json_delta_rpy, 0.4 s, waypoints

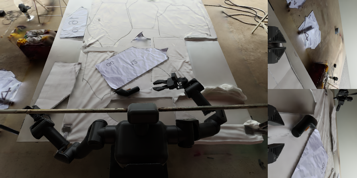R 473 -140 80, 13 88 -45, 99 -16 -3, 43. L 300 866 37, 53 69 -49, 79 -61 0, 10. Camera -194 37 1166, 51 0 -86, -1 -100 0

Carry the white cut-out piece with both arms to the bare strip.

{"right": {"position": {"x": 14.8, "y": -6.8, "z": 2.8}, "rotation": {"roll": -1.6, "pitch": -1.0, "yaw": 5.4}, "grip": 0.41}, "left": {"position": {"x": -3.2, "y": 6.9, "z": -15.7}, "rotation": {"roll": -0.8, "pitch": 0.8, "yaw": 2.9}, "grip": 0.00}}
